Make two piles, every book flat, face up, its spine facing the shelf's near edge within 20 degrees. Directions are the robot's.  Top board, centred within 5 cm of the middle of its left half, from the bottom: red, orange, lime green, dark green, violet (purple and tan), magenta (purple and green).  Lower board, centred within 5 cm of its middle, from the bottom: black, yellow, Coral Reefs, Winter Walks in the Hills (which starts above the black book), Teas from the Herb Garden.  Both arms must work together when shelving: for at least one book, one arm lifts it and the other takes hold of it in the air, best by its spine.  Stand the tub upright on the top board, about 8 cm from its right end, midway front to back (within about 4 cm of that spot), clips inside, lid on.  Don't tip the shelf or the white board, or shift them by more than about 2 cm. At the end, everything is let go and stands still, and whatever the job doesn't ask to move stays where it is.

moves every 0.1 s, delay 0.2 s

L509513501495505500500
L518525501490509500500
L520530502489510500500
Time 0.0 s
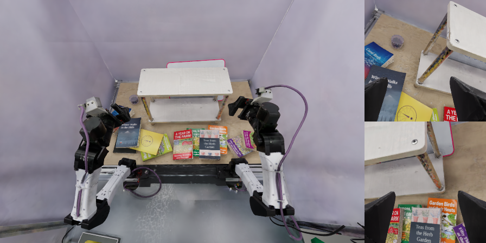C560 R570646358490529595596527502088 L428642348491519598593466515088

L526536501486513500500
L528538500485514500500
L525533499486512500500
L528535498485513500500
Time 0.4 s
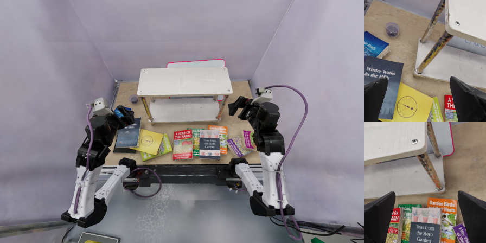C560 R570646358490529595596527502088 L433650348499529596594468510088

L529536497485513499500
L526533497486512499500
L527535497485512499500
L529534497485513499500
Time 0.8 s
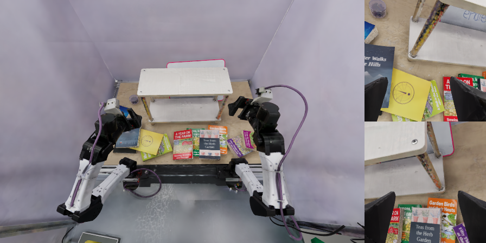C560 R570646358490529595596527502088 L442661348512544589595470501088

L528531497487512499500
L530533496486513499500
L531533496485513499500
L529529496487512499500
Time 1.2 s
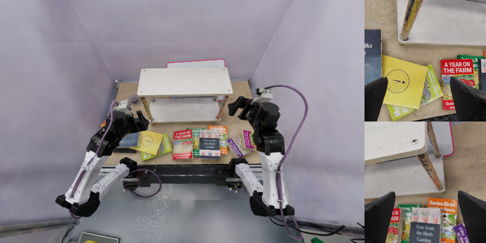C560 R570646358490529595596527502088 L449671348522556580595471495088

L531531497486512499500
L533531497486513499500
L531525498489512498500
L534525499489512497500
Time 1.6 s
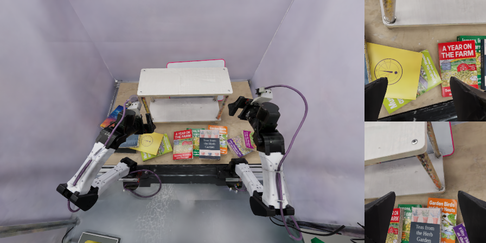C560 R570646358490529595596527502088 L457682346529569566595471489088

L536525499489512497500
L534522500490512496500
L536523501489512496495
L537525501488513496495
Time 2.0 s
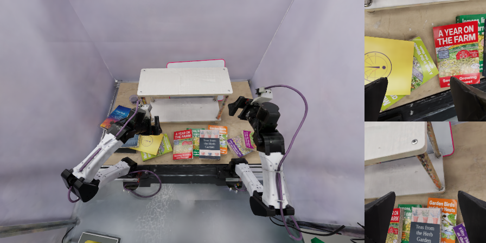C560 R570646358490529595596527502088 L465692345535579551594470482088

L535522500490512496500
L537522500489513496500
L538522501489514496500
L535520502490513496500
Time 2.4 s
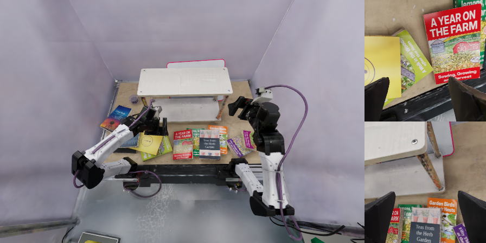C560 R570646358490529595596527502088 L473702346538586534592468479084

L538518504490514495500
L539511508492514493500
L540507510494514492500
L532501508497511493500
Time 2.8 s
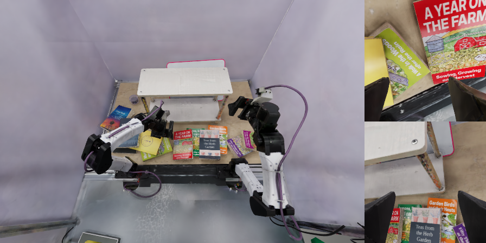C560 R570646358490529595596527502088 L479713344538591517591466477084

L527499506498510493500
L525496506498509493500
L525497507498509494500
L523499506497508495500
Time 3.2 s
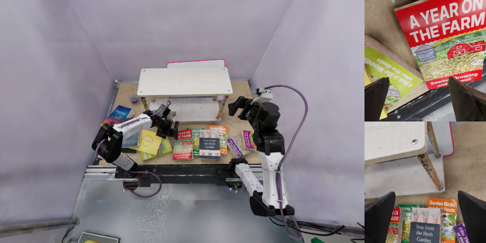C560 R570646358490529595596527502088 L487718346542591506588461472084

L520498504498508495500
L518496503499507495500
L517495503499507495500
L518495503499507495500
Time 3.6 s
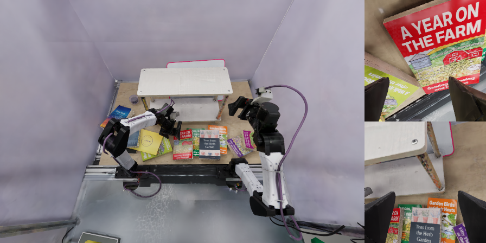C560 R570646358490529595596527502088 L490721347542591500587460471084

L518496504499507495500
L515494502499506496500
L513493501500505496500
L511490501501504496500
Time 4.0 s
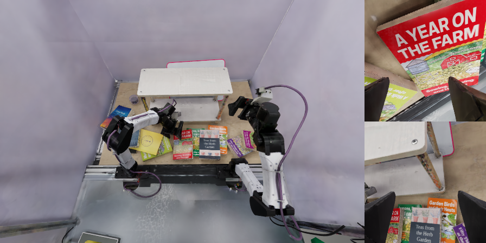C560 R570646358490529595596527502088 L492722348543590496585458469084

L510490501501503496500
L510490501501503496500
L510490501501503496500
L509491501501503497500
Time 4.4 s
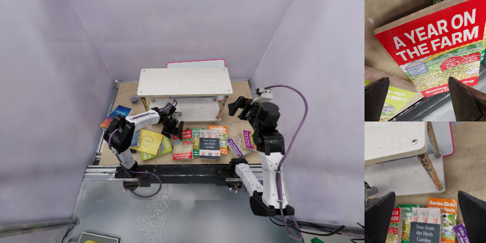C560 R570646358490529595596527502088 L493723348543590495585457469084

L505495499500502498500
L501498498
L498501498
L498501498
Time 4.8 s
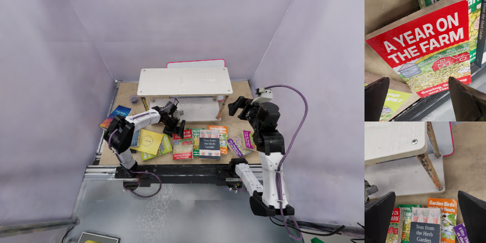C560 R570646358490529595596527502088 L495720349547588496582455466084

L497502498
L498501499
L498501499
L498501499
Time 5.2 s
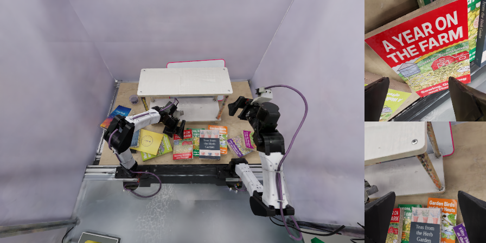C560 R570646358490529595596527502088 L495720348547588495582455466084

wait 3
L499504500
L499507500501501500500
L499510500
L499513500501502500500
L499514500
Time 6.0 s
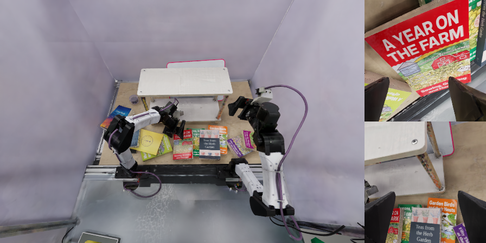C560 R570646358490529595596527502088 L495720348546588495582455466084

L499515500
L499514500501502500500
L499514500502502499500
L499515500502503499500
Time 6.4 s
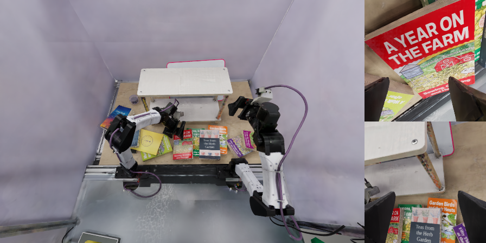C560 R570646358490529595596527502088 L495723348546589494582455465084

L499514499
L500514500
L500513501
L500512501
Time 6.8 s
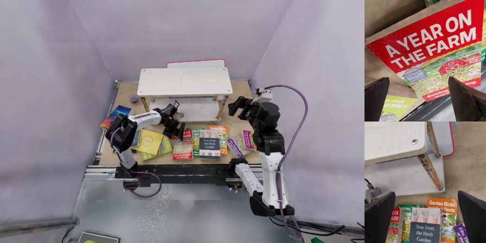C560 R570646358490529595596527502088 L494725348546589494581455463084

L500513500
L500514500
L500513500
L500513500
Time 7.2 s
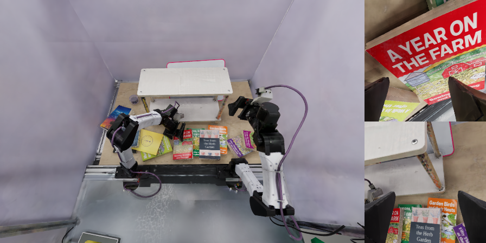C560 R570646358490529595596527502088 L495728348546589494581455462084

L500513500
L500512500
L500513500
L500500500
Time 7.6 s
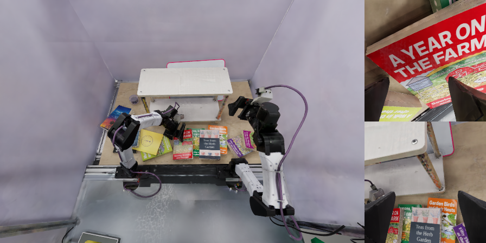C560 R570646358490529595596527502088 L495730348546589494581455462084

hold
L500500500
L499499500
L499498500
L499497500
L499497500
L499495500
L499493500
L503493499501498496500
L507492497501497492500
L511492496501495488495
L514491495502494485495
L517491496502493483494
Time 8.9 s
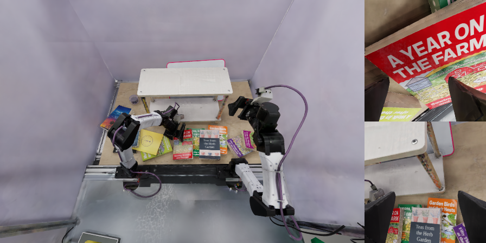C560 R570646358490529595596527502088 L495729347549587494580453463083

L519490498502493482500
L521490498502493482495
L523490497502493481500
L519491498501495484500
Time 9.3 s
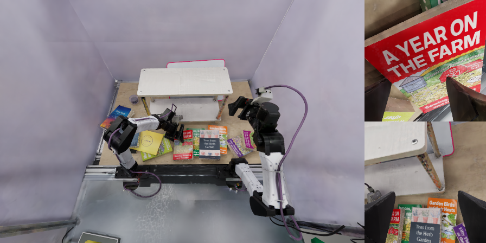C560 R570646358490529595596527502088 L497729346557582498577446467077

L516492498501497488500
L513493499501499491500
L511493499501500493500
L510494498501501494500
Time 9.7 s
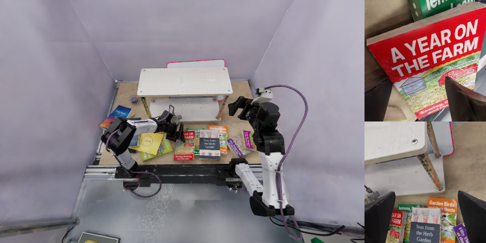C560 R570646358490529595596527502088 L500728345564576502574439471074

L509494498502501494500
L505494497502501495500
L499495497501501496500
L495495497
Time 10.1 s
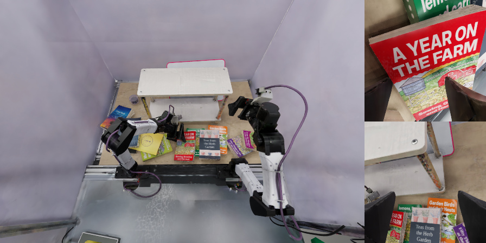C560 R570646358490529595596527502088 L501728345567575503572437471074

L492495496
L489496497
L487496498
L489497501
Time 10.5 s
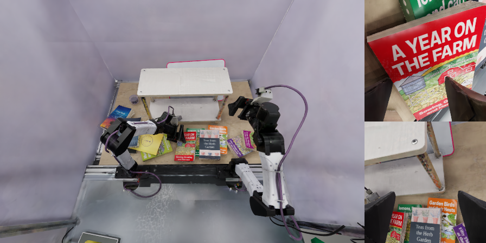C560 R570646358490529595596527502088 L501728343569572501569434470074

L490498503
L491499505
L491500506502499502500
L491500506502499502500
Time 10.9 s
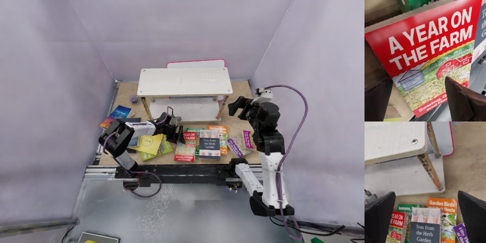C560 R570646358490529595596527502088 L501727342570571500568433470074

L491500506502499502500
L492500505502498502500
L494501502
L496502499
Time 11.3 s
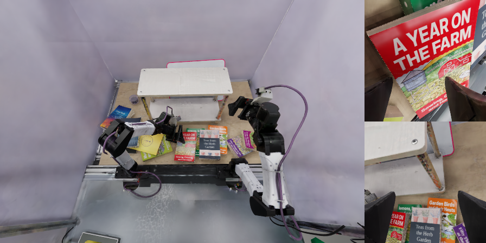C560 R570646358490529595596527502088 L500726343570571502568434469074

L496504499
L497504500
L498503501
L499502501
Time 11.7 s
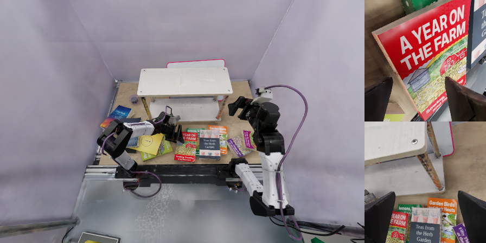C560 R570646358490529595596527502088 L499726343570572502569434469074

hold
hold
hold
hold
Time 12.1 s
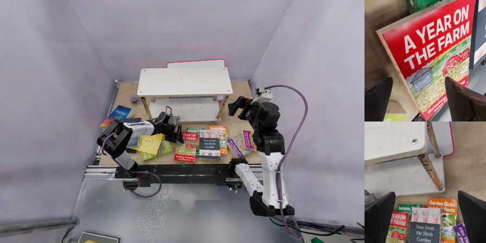C560 R570646358490529595596527502088 L498727343569573503570435470074

hold
L504499499499499496500
L506498497498498492500
L509497496497497489500
L511495495496496486500
L512495494495496485500
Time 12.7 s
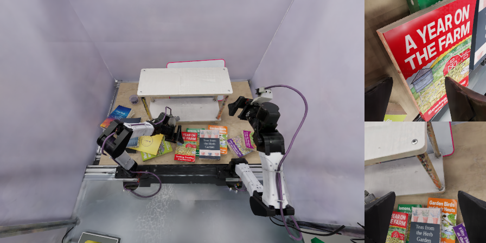C560 R570646358490529595596527502088 L499727343571570504568433470074

L512495493494496485500
L512496492493497485500
L512497492493497486500
L509498493494498489500
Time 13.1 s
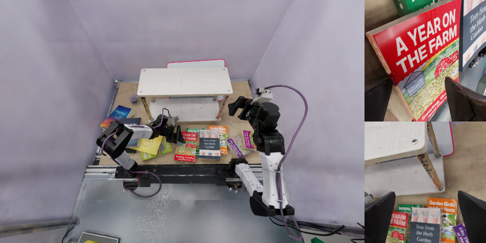C560 R570646358490529595596527502088 L501726342579561506561425474074

L507500494494500493500
L503491495492500490494
L500481496489500486494
L500473497488499484486
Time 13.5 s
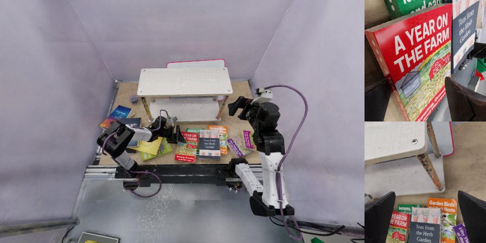C560 R570646358490529595596527502088 L503725342583554509555419478073

L504466499489500484490
L508468499494501486478
L509471498498503489484
L508476499500503491474
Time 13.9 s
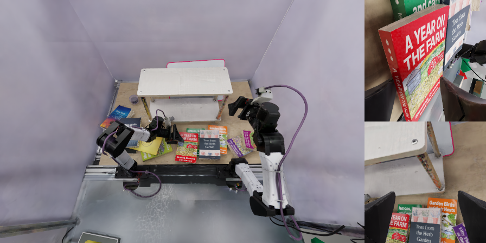C560 R570646358490529595596527502088 L501722342587549507549413491058

L506481499501503493484
L505483499501503494474
L505483499501503494483
L505484499501503494473
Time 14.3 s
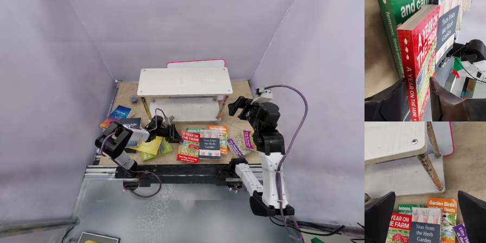C560 R570646358490529595596527502088 L502719341589546506546411493027

L505484499501503495483
L505486499501503495485
L505487499502503495485
L505488500502503495486
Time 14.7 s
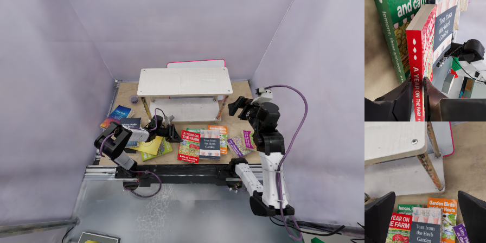C560 R570646358490529595596527502088 L502718341589545506545411493015

L504488500502503495490
L504489500502503496490
L504490500502503496490
L503492500502503497490
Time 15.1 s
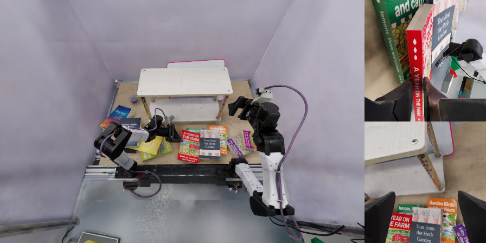C560 R570646358490529595596527502088 L502717341590544506544410493014

L503493501502502498490
L503495501
L502496502
L502497502
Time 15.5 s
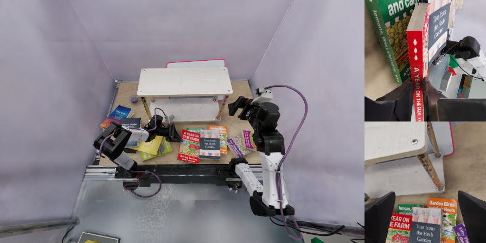C560 R570646358490529595596527502088 L503716341591542504542410493013

L501497502
L501498502
L501498501
hold
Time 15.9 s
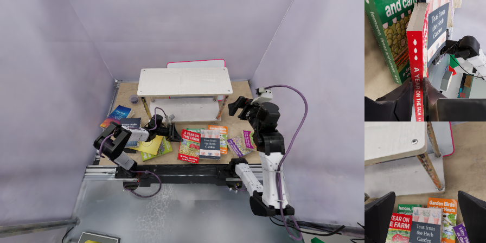C560 R570646358490529595596527502088 L503715341591541504542410491013

hold
hold
L500485501
L500470500
L499451499500496499490
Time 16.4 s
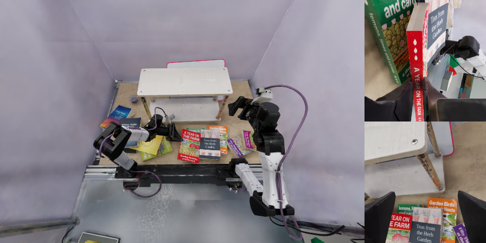C560 R570646358490529595596527502088 L503715341591541504542410491013

L497442497500492499490
L493441494497485500490
L491445494494480501490
L490447494493476501490
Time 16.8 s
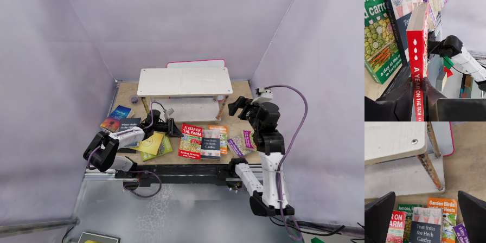C560 R570646358490529595596527502088 L503696342593535509536408484013

L490448497492474501490
L488449500492472500490
L486449503493470499490
L483450506493469499490
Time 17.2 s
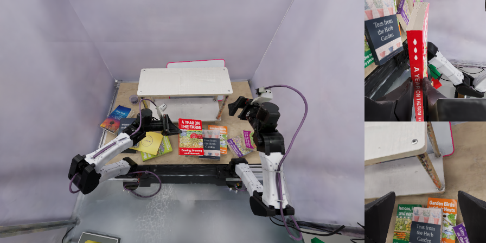C560 R570646358490529595596527502088 L501673337593529524533406487013

L480449509493468498490
L477448515494466497490
L474449519495465497490
L472453525495463497490
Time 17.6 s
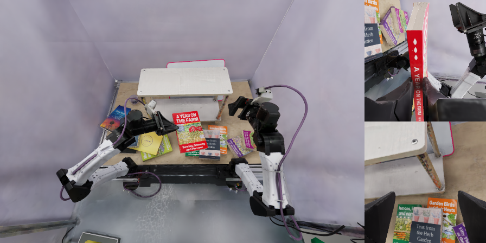C560 R570646358490529595596527502088 L496649332587523544528404495013

L471456530496462496490
L471464538496461496490
L471469544496461497490
L476481544496465498490
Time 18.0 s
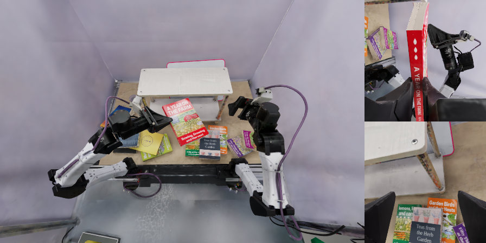C560 R570646358490529595596527502088 L489631333576517563522402501013

L483492541497471500490
L490501534497477500490
L492503528498481501490
L493497524499483499490
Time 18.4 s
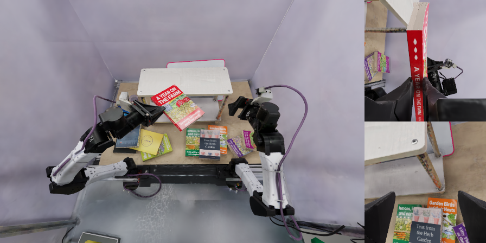C560 R570646358490529595596527502088 L483625339561517577519402507013

L494493522500484498490
L494492521500485497490
L495494520500487498490
L497497518500488498490
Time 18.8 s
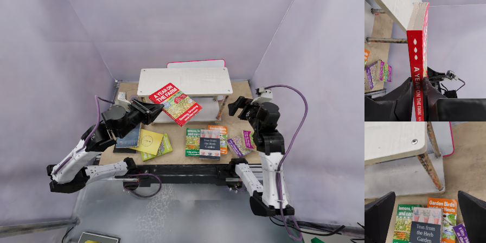C560 R570646358490529595596527502088 L481624343553519583519402510013

L498498516500490499490
L498499515500490499490
L499499514500491499490
L500499514500492499490
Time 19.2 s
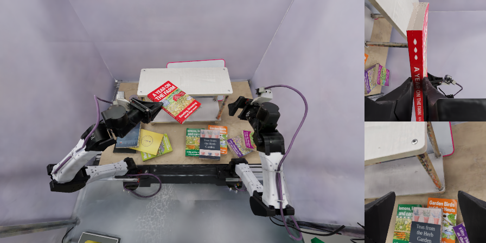C560 R570646358490529595596527502088 L480624344551519584518402511013

L500499513501493499490
L499497509501494499490
L497494506502496498490
L497493503502497497490
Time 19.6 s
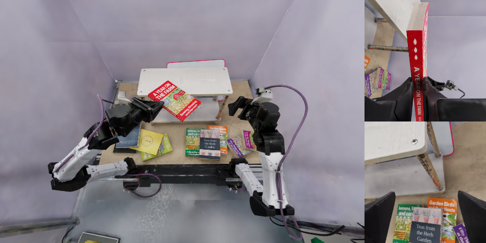C560 R570646358490529595596527502088 L481625347547521586519403513013

L498494501502499498490
L499495500
L499498499
hold
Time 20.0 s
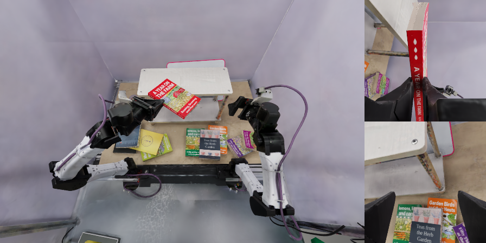C560 R570646358490529595596527502088 L481625348544520588518402513013

L500501498
L500501498
L501502499
L502503499
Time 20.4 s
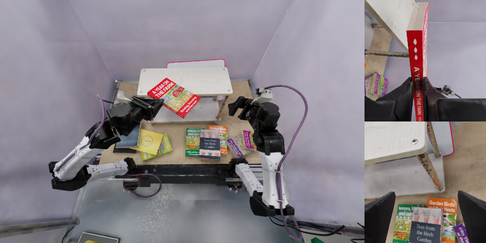C560 R570646358490529595596527502088 L480624348544518588517402512013

L502503499
L502502499
L501502500
L501502500
L501502500
L501502500
L501502500
hold
L495500512499493500490
L489498524498485499490
L483496535498478498490
L478496543497472498490
L474498546497469497490
L472497544498468496490
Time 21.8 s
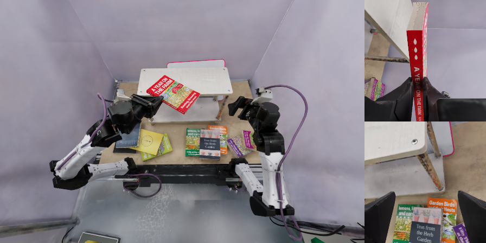C560 R570646358490529595596527502088 L480622352537519591515402514013

L470497543498468496490
L467496541499468496490
L465497541500467495490
L465503541500467496490
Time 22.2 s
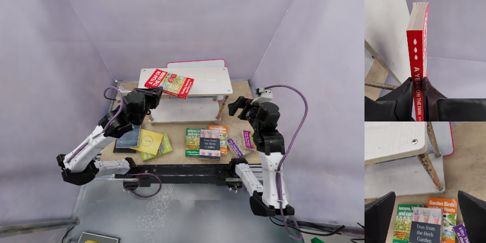C560 R570646358490529595596527502088 L476622367510522597510403521013

L471520532500475498490
L477531522500483499490
L482531512501489499490
L486530509501493498490
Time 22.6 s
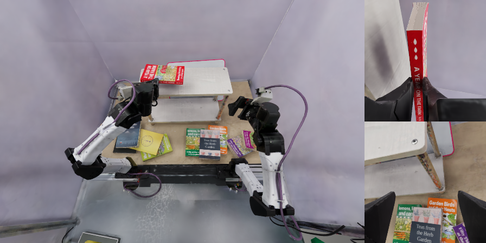C560 R570646358490529595596527502088 L472625377490522597503403523013

L487521508503494497490
L487517507503494496490
L489514505503495497490
L491512504502496498490
